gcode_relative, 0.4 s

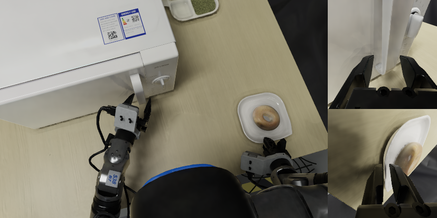R 109 -285 17, 64 -21 -74, 74 -8 66, 11. L 299 35 104, 82 -51 -27, -53 -85 1, 42. Camera 109 22 708, 24 -6 -97, -26 -97 0

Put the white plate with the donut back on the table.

T1 G91 G1 X-4.3 Y1.4 Z6.1 A0.0 B0.0 C0.0 S10.6
T2 G91 G1 X0.3 Y0.9 Z-0.7 A0.2 B0.1 C0.2 S42.7
